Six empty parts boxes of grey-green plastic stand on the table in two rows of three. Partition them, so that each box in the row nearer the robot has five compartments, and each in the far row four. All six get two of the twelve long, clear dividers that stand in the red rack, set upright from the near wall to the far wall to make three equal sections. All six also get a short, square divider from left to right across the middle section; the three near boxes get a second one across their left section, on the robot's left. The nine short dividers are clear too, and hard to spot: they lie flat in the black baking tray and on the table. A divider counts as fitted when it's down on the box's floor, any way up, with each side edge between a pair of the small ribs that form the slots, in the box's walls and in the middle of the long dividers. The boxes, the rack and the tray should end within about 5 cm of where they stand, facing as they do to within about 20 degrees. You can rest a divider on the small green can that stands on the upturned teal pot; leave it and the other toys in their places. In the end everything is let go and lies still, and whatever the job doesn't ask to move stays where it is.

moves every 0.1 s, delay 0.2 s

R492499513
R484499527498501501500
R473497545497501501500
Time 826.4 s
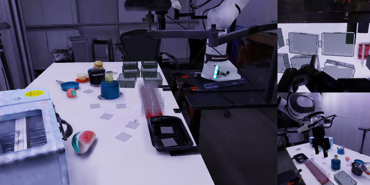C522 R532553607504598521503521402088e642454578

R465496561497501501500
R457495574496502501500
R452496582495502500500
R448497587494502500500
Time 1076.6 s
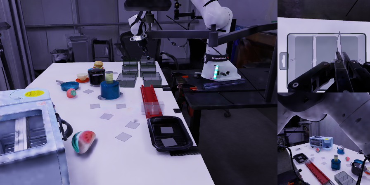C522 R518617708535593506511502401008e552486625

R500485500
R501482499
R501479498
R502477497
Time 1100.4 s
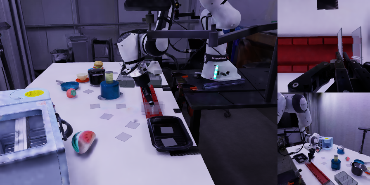C522 R514622504536593503505501400008e552474555

R500470512
R499465523
R497468542499500501493
R497473560
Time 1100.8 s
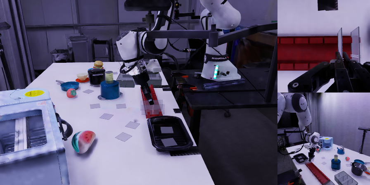C522 R512619504536593503505501400008e553473556

R496478577
R497480587499499502493
R496480594
R496479596499498503493
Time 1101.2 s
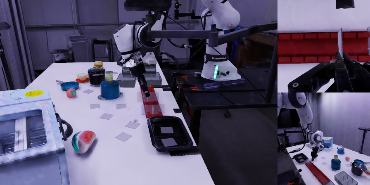C522 R508614519536593502504501400008e556468562

R495479596499498504493
R495480595499498504493
R495483593499498504493
R495485592499497504493
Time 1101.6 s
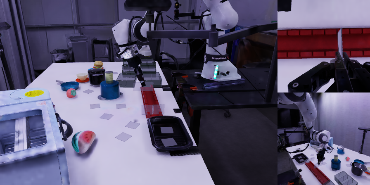C522 R504611548535593502504501400008e558463572

R494487591499497505493
R493488590499497505493
R492490589499498505493
R491491588499498505493
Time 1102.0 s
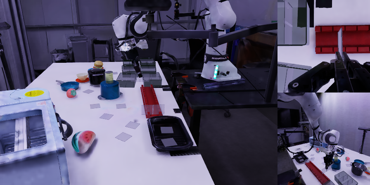C522 R500608577534594503505501400008e560461580

R488491588499498505493
R485493588499497505493
R483496588499497505493
R481499589499497504493
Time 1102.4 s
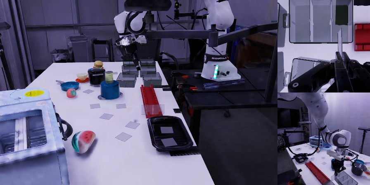C522 R497606606531595503505501400007e561461588

R480502589499497503493
R479504590499497503493
R480504590499498502493
R480503590499498502493
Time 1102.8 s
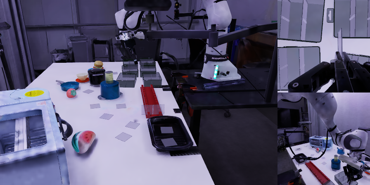C522 R493604633527596503506501400007e559464596

R480502590
R479502590498498502493
R478502590498498502493
R477503589498498502493
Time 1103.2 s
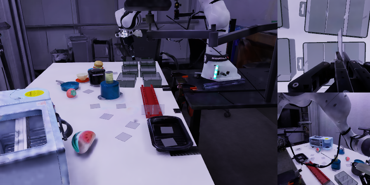C522 R489605661525597504507502400007e554472606

R476504584497499502493
R475504580497499502493
R475505572497499503493
R476505565497499503493
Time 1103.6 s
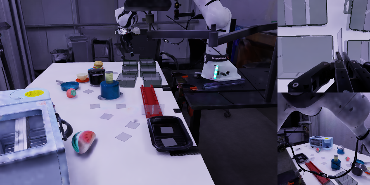C522 R486604689524597505508503400007e550483617

R478510554497499503493
R479515545497499503493
R482521529497499503493
R484525516497499503493
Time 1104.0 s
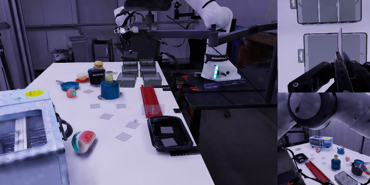C522 R483605708524597505508503400007e547497627

R486519506497499503493
R488510501497499504493
R490501500497499504493
R492496500497500504493
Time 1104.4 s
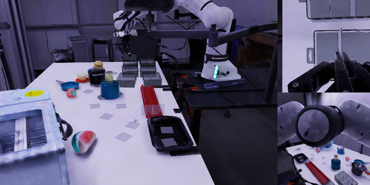C522 R481613713525597505509503400007e545508631

R493495499497500504493
R494496499496500504493
R496498499497500503493
R498499499
